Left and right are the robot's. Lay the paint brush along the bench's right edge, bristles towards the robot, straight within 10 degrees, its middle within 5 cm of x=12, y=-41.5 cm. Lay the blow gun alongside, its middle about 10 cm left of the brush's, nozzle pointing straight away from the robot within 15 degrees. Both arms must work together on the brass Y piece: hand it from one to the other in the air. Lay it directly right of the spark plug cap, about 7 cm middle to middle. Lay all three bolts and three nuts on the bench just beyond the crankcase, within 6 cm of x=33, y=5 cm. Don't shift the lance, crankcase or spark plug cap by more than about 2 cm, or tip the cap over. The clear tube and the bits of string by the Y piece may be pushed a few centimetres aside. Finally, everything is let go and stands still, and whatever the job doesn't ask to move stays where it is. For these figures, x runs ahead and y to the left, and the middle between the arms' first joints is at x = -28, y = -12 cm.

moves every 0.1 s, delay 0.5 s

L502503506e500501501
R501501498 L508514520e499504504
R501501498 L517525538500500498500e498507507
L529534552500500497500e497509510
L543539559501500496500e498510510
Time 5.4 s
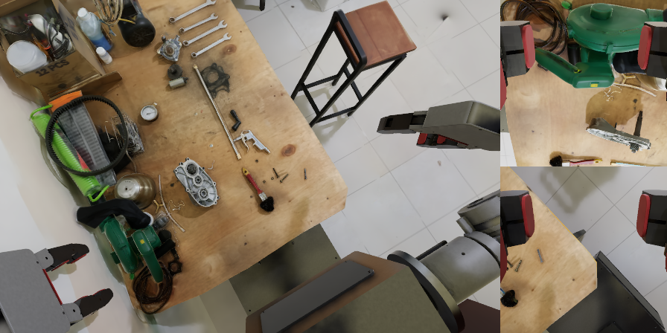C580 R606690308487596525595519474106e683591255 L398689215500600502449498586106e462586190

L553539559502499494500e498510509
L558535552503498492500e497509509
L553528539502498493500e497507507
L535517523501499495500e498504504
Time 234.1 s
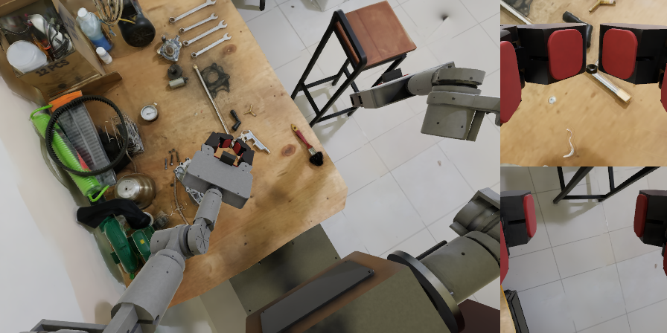C580 R597708347514592537594476525106e638579276 L479736317509574567590523463002e448602203

L451518502492483493500e502523513
L462512502493485493500e502522512
L473508500495489494500e502519509
L483504499496492496500e502513506
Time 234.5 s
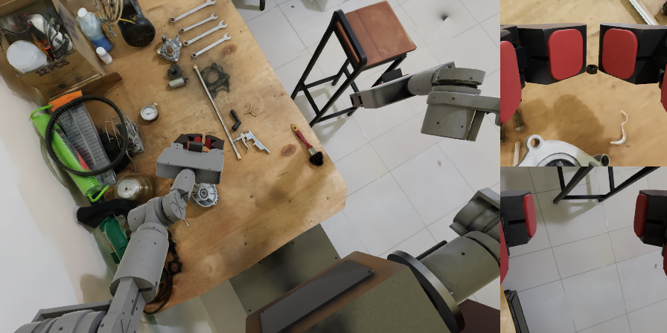C580 R597708347514592537594476525106e638579276 L449750321497583555599510490002e449610209

L491501500498495498500e501508504
L498502499e501503501
hold
hold
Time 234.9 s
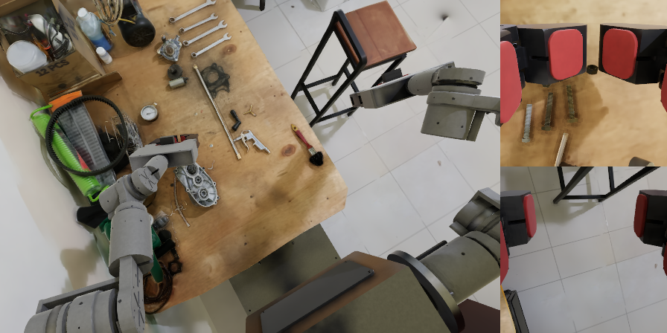C580 R597708347514592537594476525106e638579276 L431755322494589546599501512002e449619214

hold
hold
L500503500
L500507500
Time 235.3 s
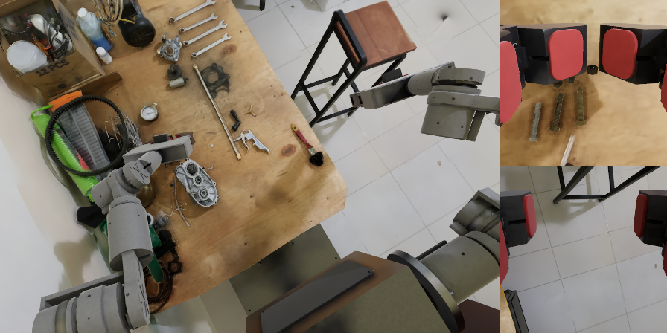C580 R597708347514592537594476525106e638579276 L429755322494590544599499516002e450621215

L500507500
L500505500
L500502500500500500530
L500499501500500500530
L500498500500500500508
L500497500
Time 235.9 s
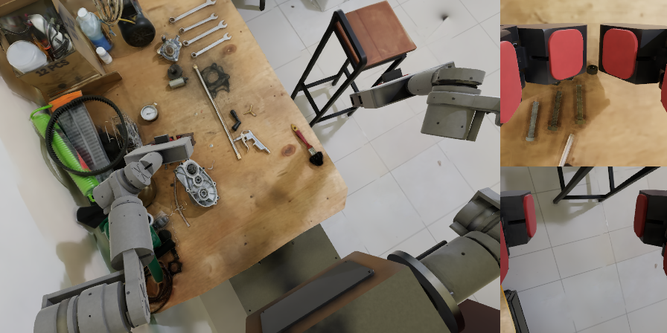C580 R597708347514592537594476525106e638579276 L430758322494590544599498516002e450622216

L500495500e506499500
L500494500e507498500
L501486501500500500540
L500479500500500500540
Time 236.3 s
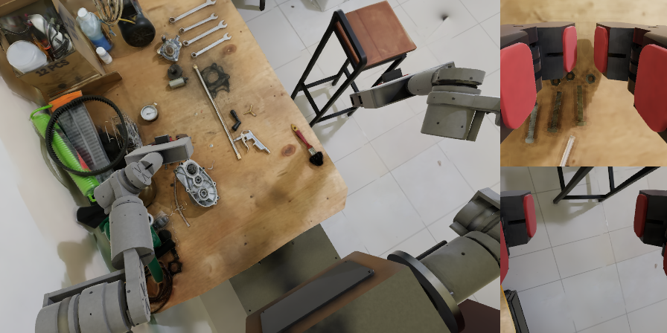C580 R597708347514592537594476525106e638579276 L429758322494590544599499516036e450623216

L499471500500500500540
L500466501500500500540
L500479500500500500515
L500494500
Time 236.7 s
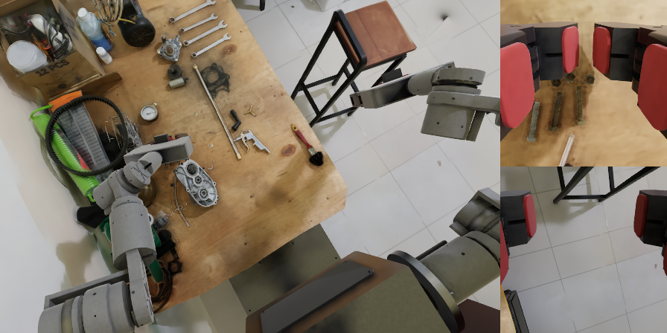C580 R597708347514592537594476525106e638579276 L430755322494590544599498516061e452621215

hold
hold
hold
R497500502e499500501
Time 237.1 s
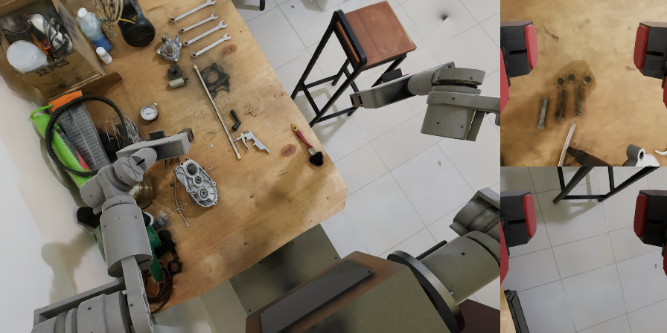C580 R597708347514592537594476525106e638579276 L429743323494589544599499516106e453616213

R490500506500498500500e492501504
R479501512500496499500e482503508
R468503516500494498500e470506513
R457506516499492498500e463509516
R446510514498491499500e457514518
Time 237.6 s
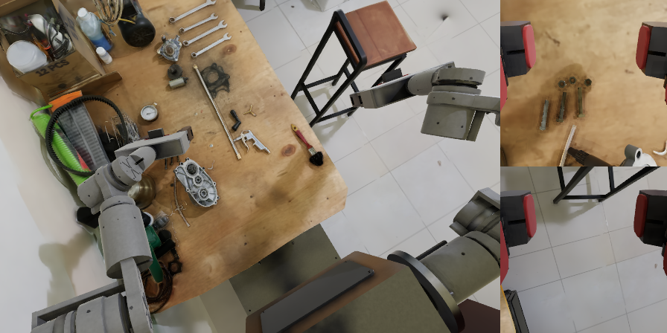C580 R597708347514592537594476525106e636579277 L429743322494590544599499516106e453615213

R436517509497490499500e452519519
R428523502496489500500e449525518
R423530493495488501500e448529515
R421535484494488502500e449533512
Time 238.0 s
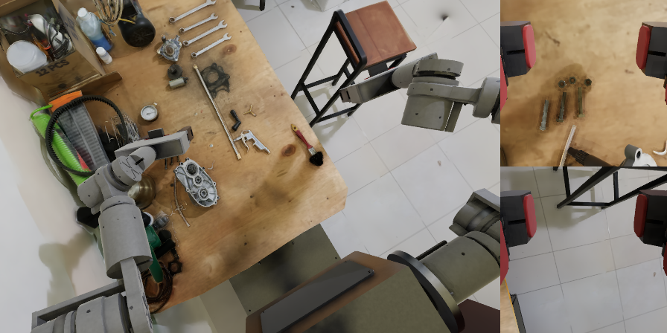C580 R584709354512592538591474533106e625582282 L429743322494590544599499516106e453615213

R421538475492488502500e451537510
R425540467491489503500e455539506
R431540460491490504500e460537502
R440537457490492504500e466535499
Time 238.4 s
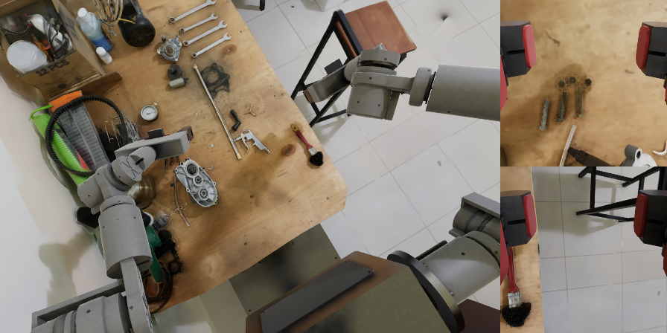C580 R553717356506594535584476549106e605592289 L429743322494590544599499516106e453615213

R449532459491494504500e471532497
R461526464492495503500e478526496
R472519472494496503500e484519496
R484511483497498502500e492510498
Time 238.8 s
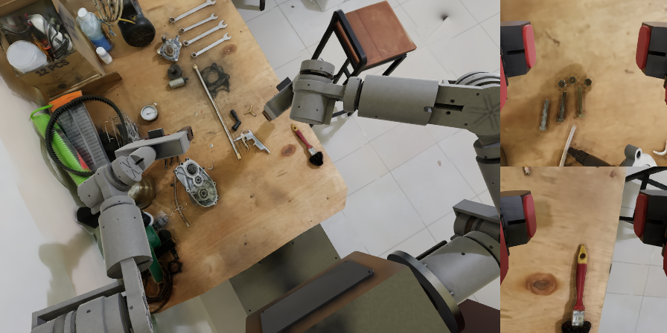C580 R521734343497597523576487564106e586607292 L429743322494590544599499516106e453615213

R494504494e496505499
hold
hold
hold
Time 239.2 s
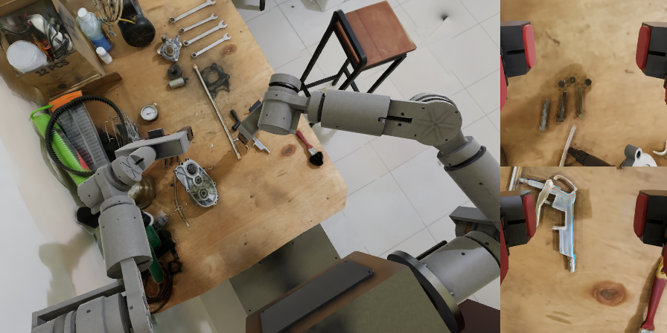C580 R503745328490599511571499571106e576617291 L429743322494590544599499516106e453615213

hold
R499501496e499498498
R499506486500498500500e499491493
R505512477e501482487
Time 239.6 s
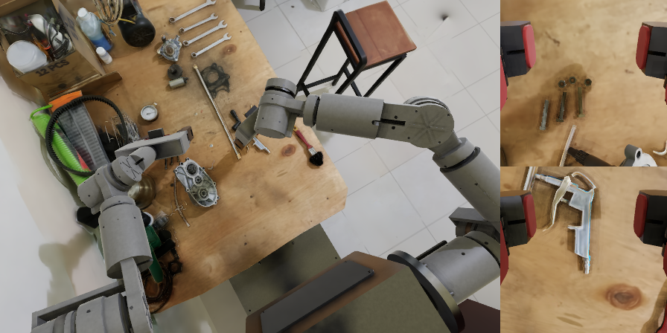C580 R502746326489599510570500571106e575618290 L429743322494590544599499516106e453615213

R516516478e503477485
R524517487500503500500e504479486
R520511495500504500500e503486490
R508504499e501495496
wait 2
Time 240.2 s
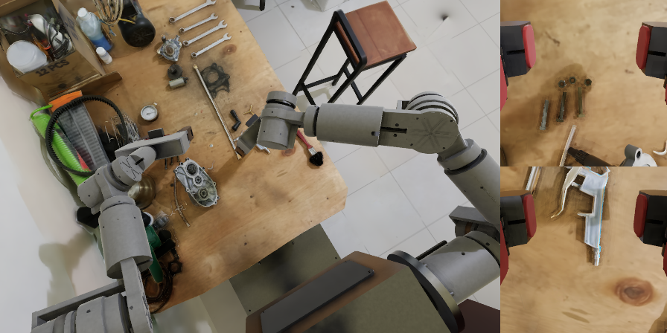C580 R505751318490599510568500573106e575614286 L429743322494590544599499516106e453615213

hold
hold
R500501500500500500460
R500502500500500500460
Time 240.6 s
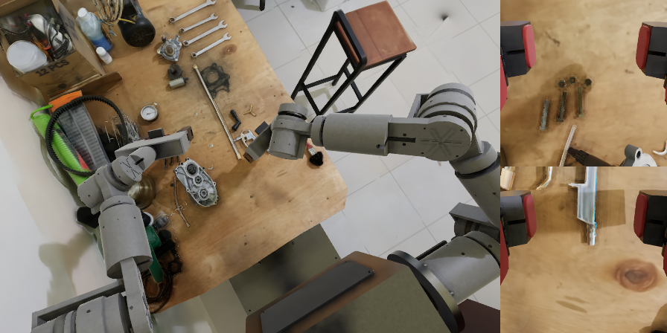C580 R510754317490599510571500571106e575610283 L429743322494590544599499516106e453615213

R500501500500500500480
R500501500500500500488
R500502500500500500513e505504509
R500503500e505505511
R501502501
R501501500
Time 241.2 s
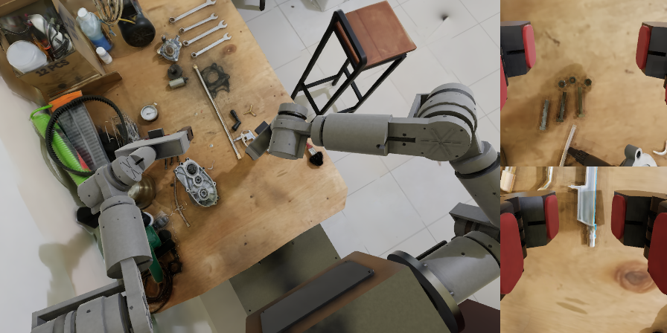C580 R510754317490599510571500570028e576610284 L429743322494590544599499516106e453615213

R500502500500500500507
R500503500
R500503500
R500502501e503504507
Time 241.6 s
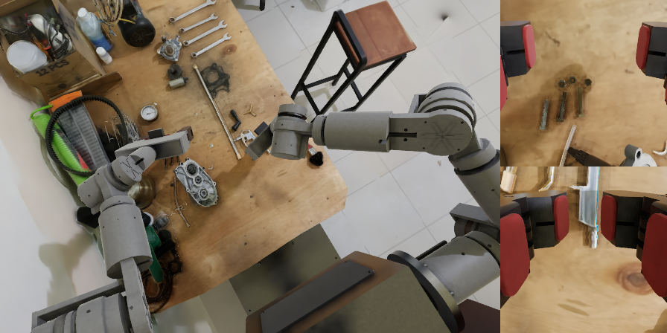C580 R510755317490599510571500570038e577611286 L429743322494590544599499516106e453615213

R500502500500500500506e503504508
R500503501500500500507
R501503500
R500502500
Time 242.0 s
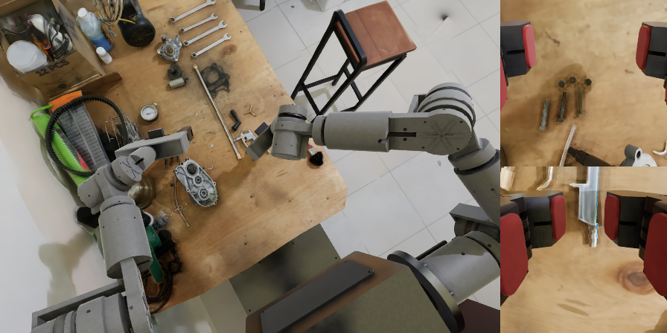C580 R510756316490599510571500570039e577611286 L429743322494590544599499516106e453615213

R500502500
R500503500500500500505
R500503500500500500506
R500503500
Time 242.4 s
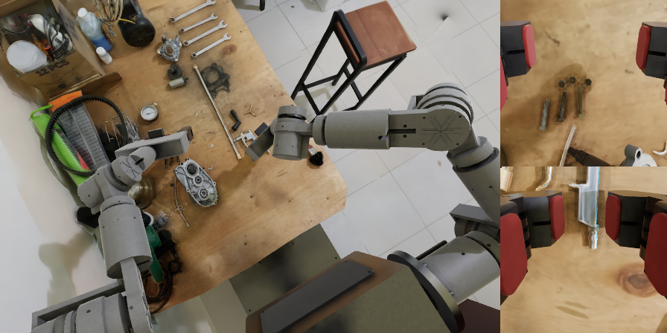C580 R510757316490599510571500570046e577612288 L429743322494590544599499516106e453615213

R500502500e502504506
R500502500e503504506
R500502501500500500505
R501503501500500500506
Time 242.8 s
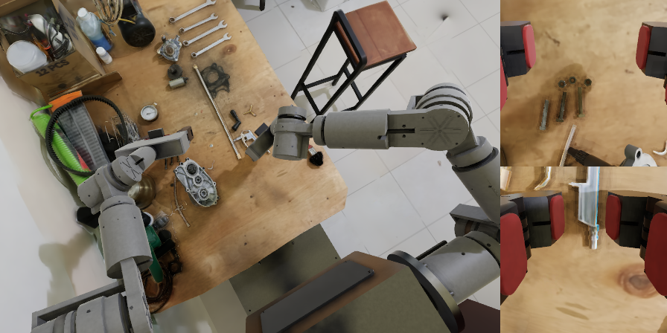C580 R510758317490599510571500570049e577613289 L429743322494590544599499516106e453615213

R501503500
R500502500
hold
R500502500500500500506
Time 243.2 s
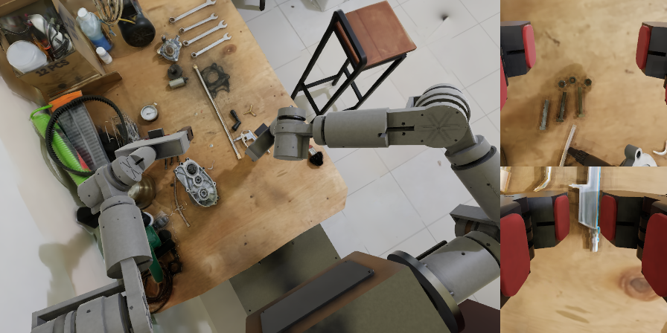C580 R509759317490599510571500571050e578614290 L429743322494590544599499516106e453615213

R500502500500500500507
R500502500
R500502500e502505506
R500502500500500500506e503505506
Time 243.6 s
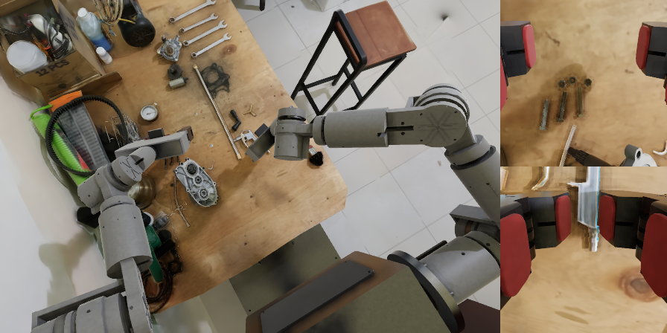C580 R510759317489599510571501571043e578614290 L429743322494590544599499516106e453615213

R500502501500500500506
R500501500
hold
hold
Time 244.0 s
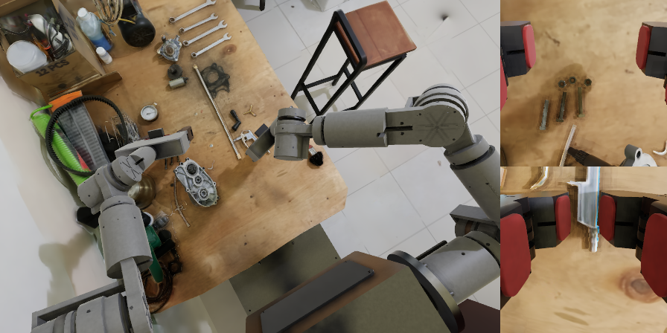C580 R509760317489599510571501570043e578615291 L429743322494590544599499516106e453615213

R501500500500501500506
hold
hold
hold
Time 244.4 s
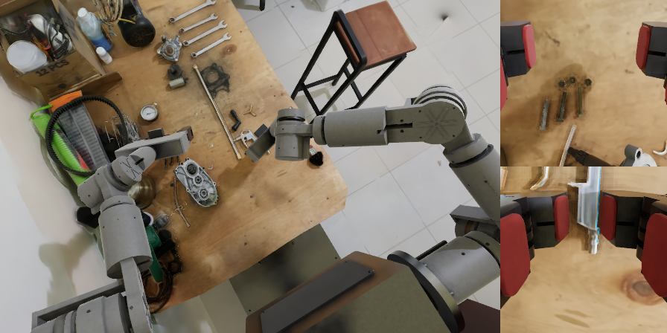C580 R509761316489599510571501571041e578616292 L429743322494590544599499516106e453615213

hold
hold
hold
hold
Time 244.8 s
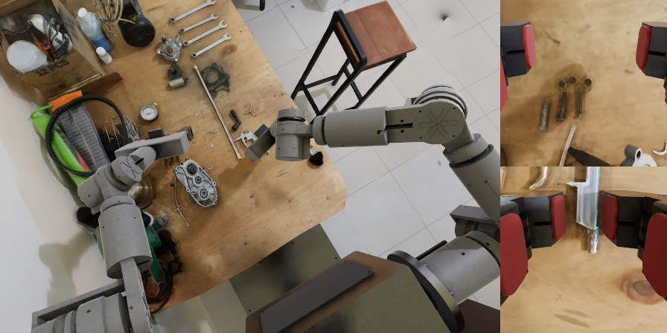C580 R509761316489599510571501570044e578616292 L429743322494590544599499516106e453615213

hold
hold
hold
hold
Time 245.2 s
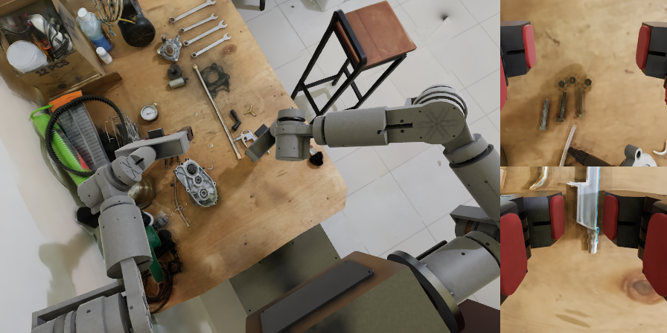C580 R509761316489599510572501570047e578616292 L429743322494590544599499516106e453615213

hold
hold
hold
hold
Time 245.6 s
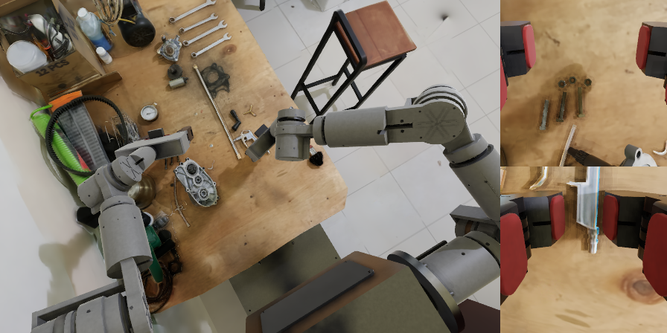C580 R509761316489599510572501570047e578616292 L429743322494590544599499516106e453615213

hold
hold
hold
hold
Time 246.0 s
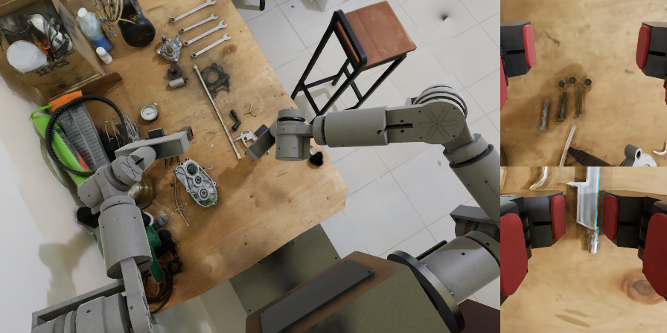C580 R509761316489599510572501570047e578616292 L429743322494590544599499516106e453615213

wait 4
R500500502500499500495
R500500503500499500495
R500501502500500500492
R500501500500500500493
R500501500500500500492
R500501501500500500493
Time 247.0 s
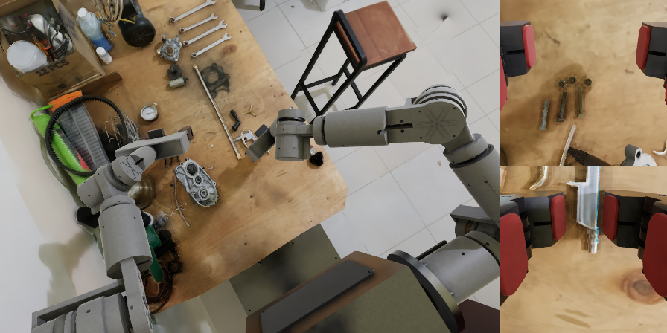C580 R510761317489599510571501570042e578616292 L429743322494590544599499516106e453615213

R500501500500500500496
R500501500500500500495
hold
R500501500500500500492
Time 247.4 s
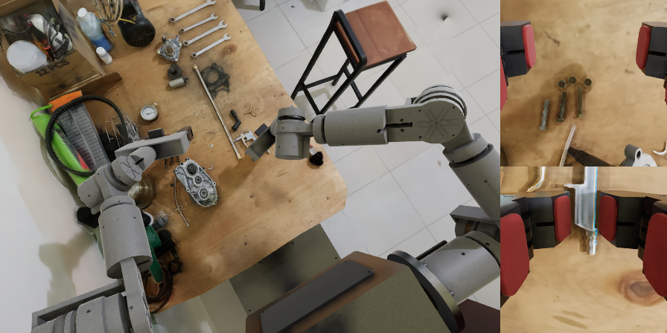C580 R510761317489599510571501570022e578616292 L429743322494590544599499516106e453615213

R500502500
R500502500500500500505e502505505
Re502505506
hold
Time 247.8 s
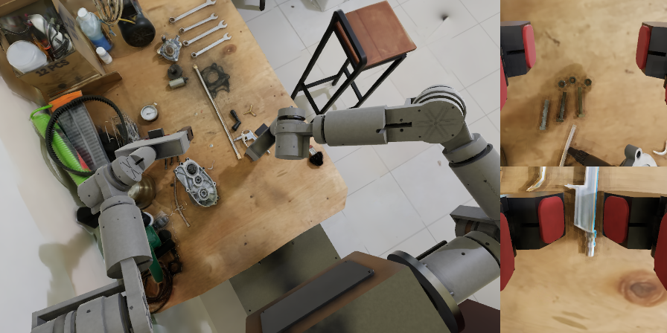C580 R509761317489599510571501570022e578617292 L429743322494590544599499516106e453615213

R500501500500500500495
hold
hold
hold
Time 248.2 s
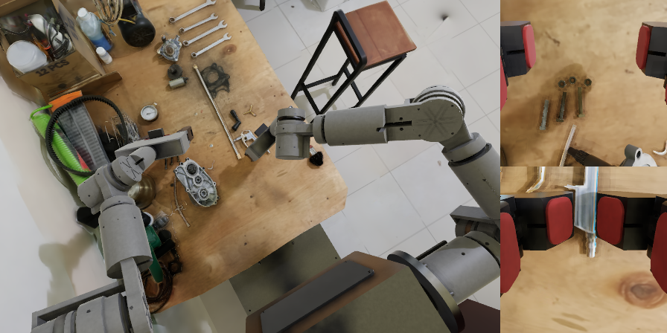C580 R509762317489599510571501570010e579617293 L429743322494590544599499516106e453615213

hold
hold
R500499500
R500497500
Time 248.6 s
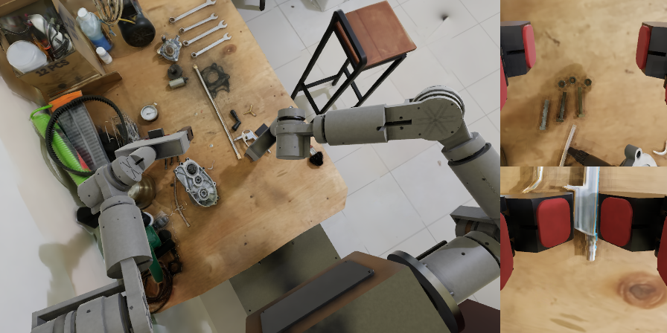C580 R510762318490599510571500570003e579618294 L429743322494590544599499516106e453615213

R500492500
R500489500
R500482500
R501476500e507491502
R500469501e508489501
R500464501
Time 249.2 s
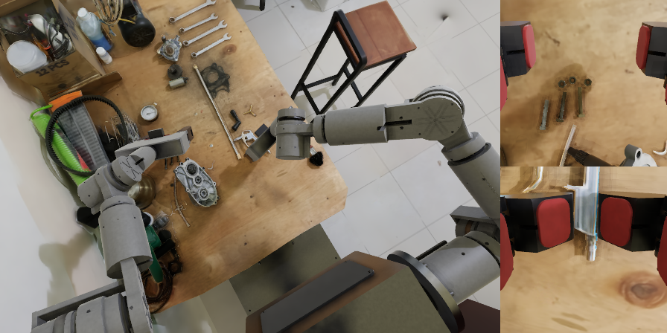C580 R510761317490599510571501570003e580617294 L429743322494590544599499516106e453615213

R500478500
R500495500
hold
hold
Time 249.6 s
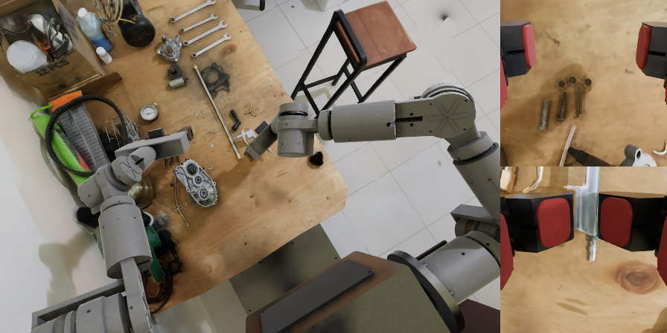C580 R510751317490599509571501570003e582613293 L429743322494590544599499516106e453615213

hold
R501500500500501499498e498500498
R503501498500505499498e498499498
R504501495499510500498e500497498
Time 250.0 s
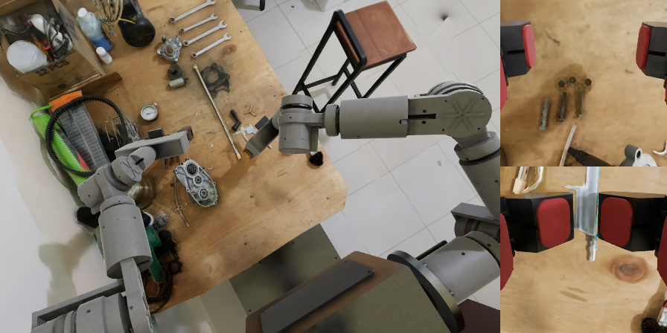C580 R509745318489599510571501570003e583610293 L429743322494590544599499516106e453615213

R507502494498514500498e500496496
R509503493498517500498e499495495
R511503492498520500498e499494494
R512503490497523499498e498494494
R513503490497525499498e498495493
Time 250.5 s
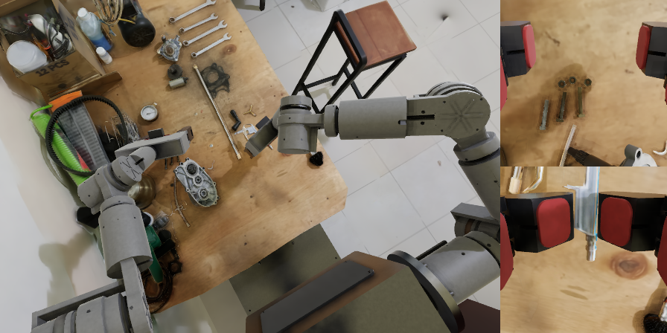C580 R511746316491599509576501564003e583610292 L429743322494590544599499516106e453615213

R515503491498526499498e499493493
R516503492498527499498e499493493
R516503492499527499498e499494493
R515503492499526499498e499494493
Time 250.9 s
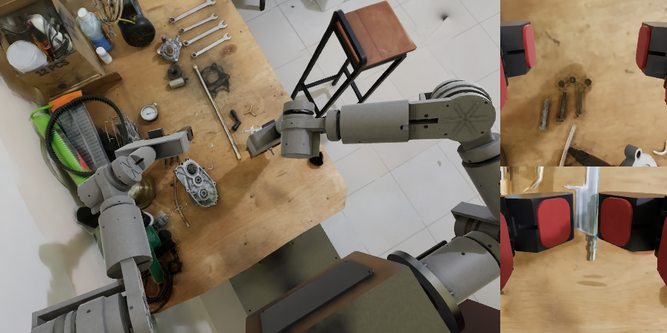C580 R516747313494599508592502539003e583607290 L429743322494590544599499516106e453615213

R514503493499525499498e499495493
R513503494499523499498e499496494
R512502496500520499498e499496494
R510501497500516499498e499496495
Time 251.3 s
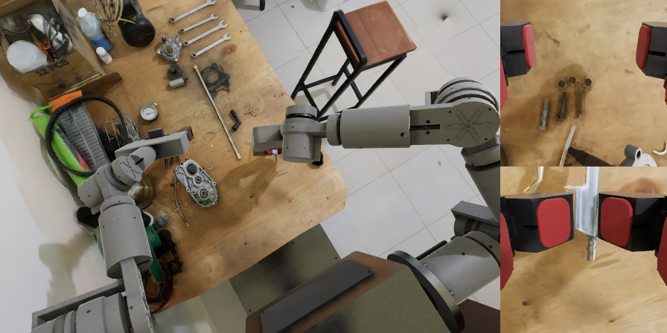C580 R523749309498600507600502499003e582605287 L429743322494590544599499516106e453615213

R507501498500512499498e499497497
R504500498500507500498e500498498
Re500499499
hold
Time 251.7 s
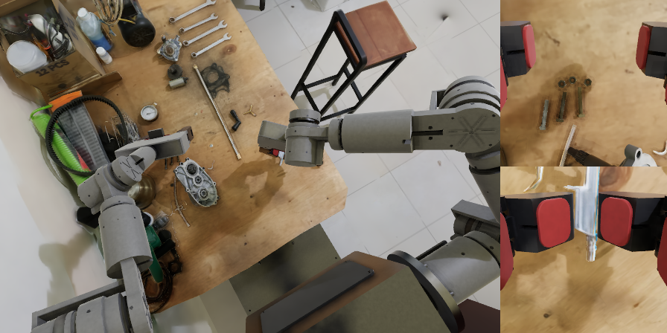C580 R529750307502600506594500465003e582603285 L429743322494590544599499516106e453615213

hold
hold
hold
hold
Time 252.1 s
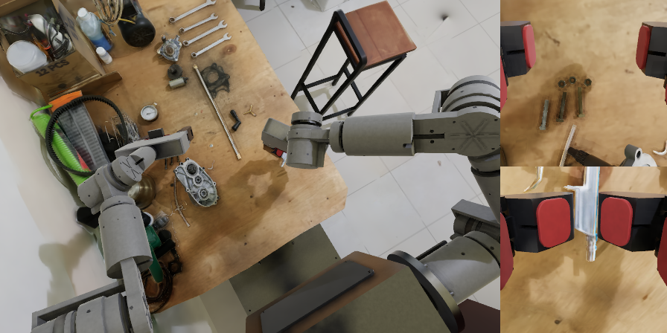C580 R531750305503600505589500455003e582602283 L429743322494590544599499516106e453615213

hold
R500502499501503499498e496501496
R502505494502509498498e490502490
R503509489503515498498e485502483
R503511488504519498498e482503479
R503510490504517498498e483504480
R502506493503511499498e489503486
R501502497501504499498e496501494
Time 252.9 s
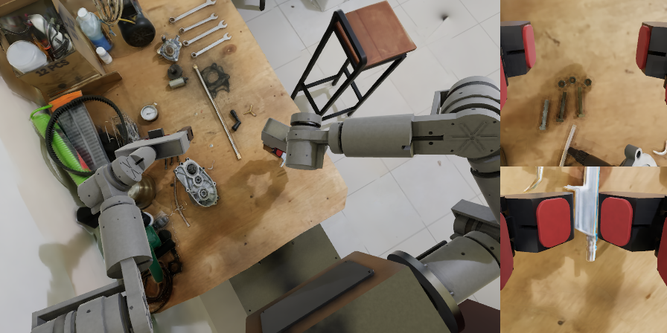C580 R531751305504600507586500449003e580602281 L429743322494590544599499516106e453615213

hold
hold
hold
hold
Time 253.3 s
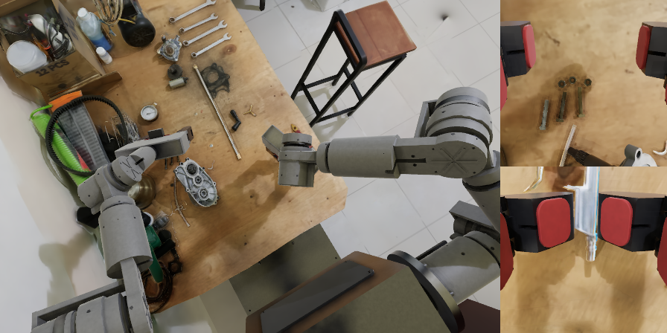C580 R532755300509599510572500430003e574603275 L429743322494590544599499516106e453615213

hold
hold
R500506500
R500512500
